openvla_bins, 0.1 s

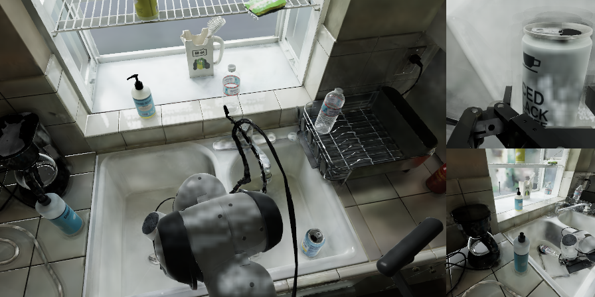R -69 400 1083, 41 54 74, -87 -1 50, 80. Camera 885, -1 -60 -80

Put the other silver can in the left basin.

121 114 116 126 125 131 233
